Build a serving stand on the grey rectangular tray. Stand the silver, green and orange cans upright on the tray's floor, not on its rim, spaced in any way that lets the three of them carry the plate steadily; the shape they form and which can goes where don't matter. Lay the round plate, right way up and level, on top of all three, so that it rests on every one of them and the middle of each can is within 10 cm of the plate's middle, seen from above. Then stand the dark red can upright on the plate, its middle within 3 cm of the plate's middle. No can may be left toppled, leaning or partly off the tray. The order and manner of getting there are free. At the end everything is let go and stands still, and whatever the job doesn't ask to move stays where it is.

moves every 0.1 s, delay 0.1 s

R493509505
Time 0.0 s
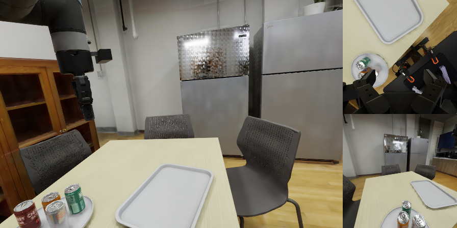C513 R442523358500600501552501414085

R485519511
R472537520
R464547525
R457557530499498500500
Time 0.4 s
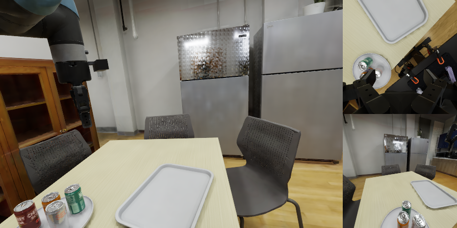C513 R436531363500600501552501414085

R455558531
R454560531499497500500
R454560530499497500500
R454560530499497500500
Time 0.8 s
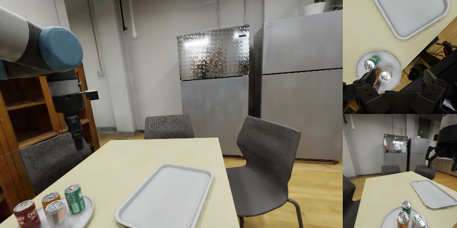C513 R420551375500600501554501416085

R455560530499497500500
R456560529499497500500
R456562528499497500500
R460562525
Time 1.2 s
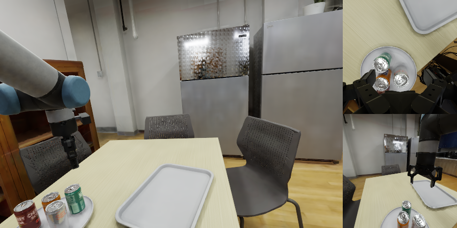C513 R404572387500600501557501418085

R463561524499498500500
R475550516
R484540509
R495521502
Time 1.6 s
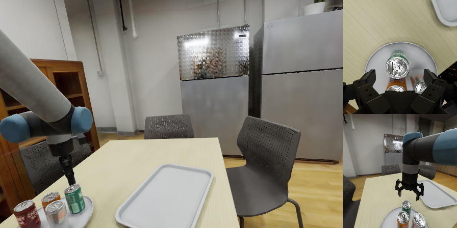C513 R393591395500600501559500419085

R497511499
R499502497
R499502497
R500502497
R500502497
R500501498
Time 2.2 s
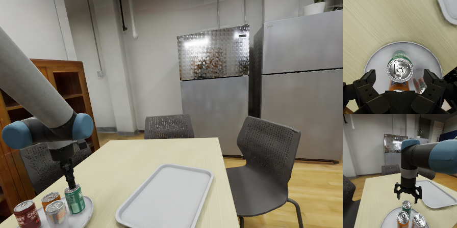C513 R392595395500600500559500419085

hold
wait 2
R499511499
R498522499
R498530499
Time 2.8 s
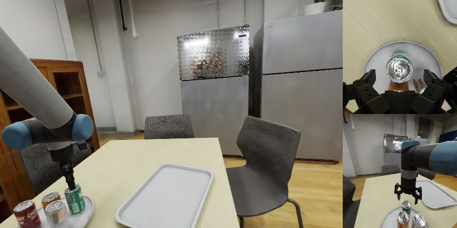C513 R392597395500600500559500419085

R499529500
R500523500
R500518500
R500507500500500500460
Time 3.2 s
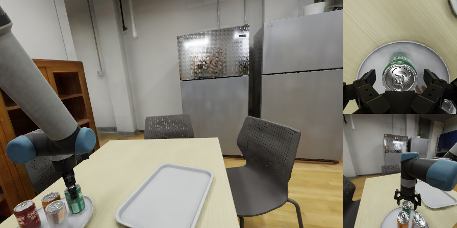C513 R391607395500600500559500419085

R500501500500500500460
R500496500500500500460
R500495500500500500460
R500496501500500500460
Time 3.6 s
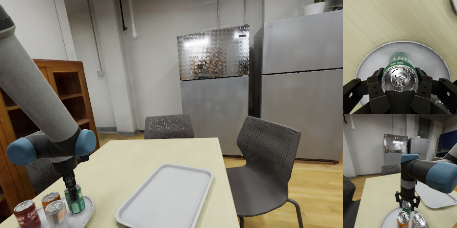C513 R391608395500600500559500419055

R500497501500500500460
R500498502501500500460
R500498502501500500460
R500498502
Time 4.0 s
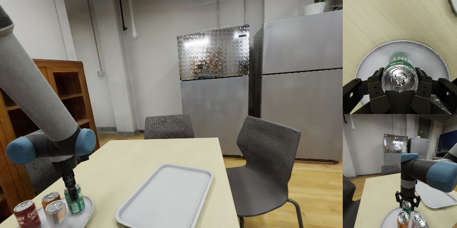C513 R391607394500600500559499419054

R500498501
hold
hold
hold
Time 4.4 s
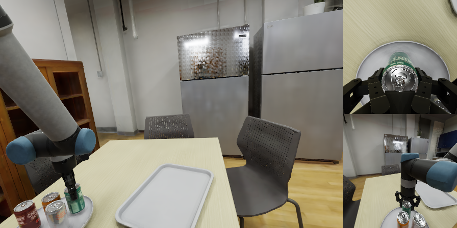C513 R391607395500600500559500419054

hold
R501488501
R501477501
R511464502
R521460503
R544471507
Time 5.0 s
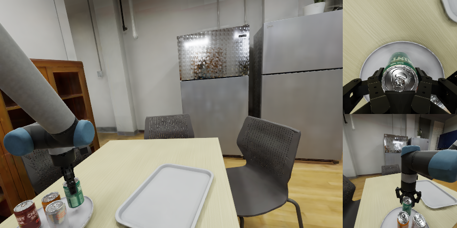C513 R393598395500600500559500419054

R558486510
R571499511
R573500511
R574501511
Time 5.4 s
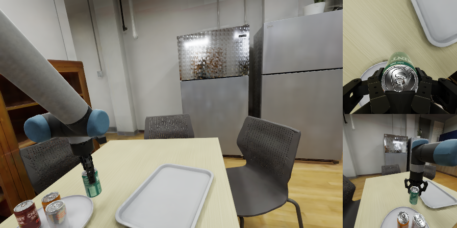C513 R413593398501600500559500419054

R575501511
R574501511
R575501510
R575501511
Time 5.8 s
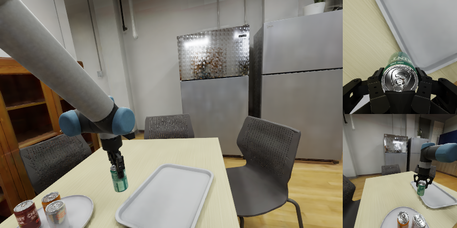C513 R440593402501600501559500419054

R575501510
R574502511
R574502510
R574504510
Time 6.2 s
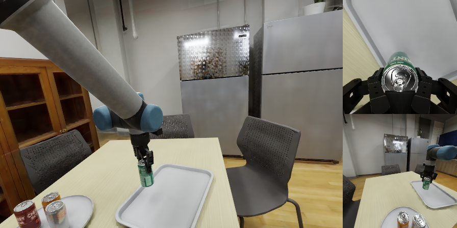C513 R467593406501600500559500419054

R574505510
R570510509
R567514509
R547520506
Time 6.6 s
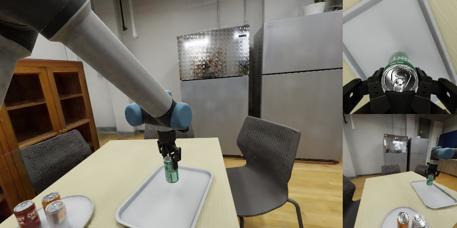C513 R492594410501600500559500419054

R531523504
R511516501
R506508500
hold
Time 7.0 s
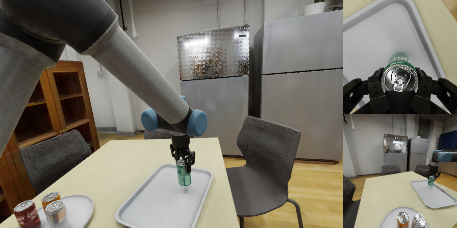C513 R503600411501600500559500419054

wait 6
R500509500
R500518500
R500521500
R500517500
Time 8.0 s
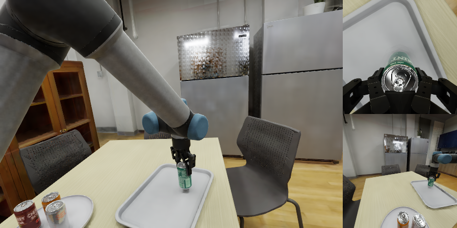C513 R503604411501600500559500419054

R499509499500500501531
R499505499500500501531
R499502499500500500531
R499501499499500500524
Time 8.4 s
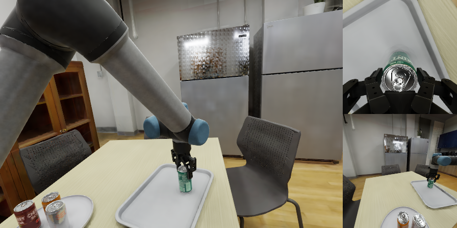C513 R503607411500600501559501419067

R499501499499500500513
R498501499
hold
hold
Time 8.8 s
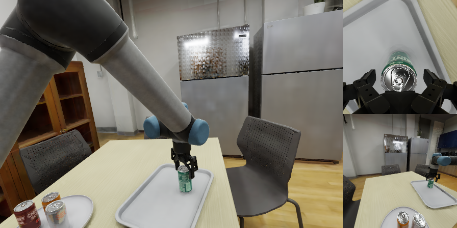C513 R503607411500600500559500419085

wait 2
R499488500
R499475499
R490459496
R482453494501501500500
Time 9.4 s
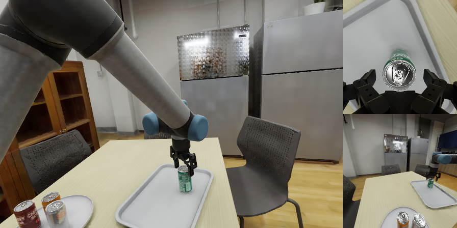C513 R502603411500600499559500419085

R461465487501505499500
R447482482501508499500
R432496477500512499500
R430497477500514500500
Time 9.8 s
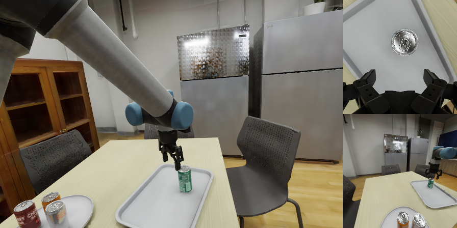C513 R488593405500600500553500415085

R427497476500516500500
R427497476500517500500
R427497475501518500500
R427497475501518500500
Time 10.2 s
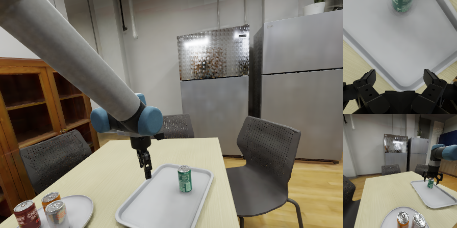C513 R461593396500600499536499407085

R427497475501518500500
R427498476500519499500
R427498476500519499500
R427498476500518500500
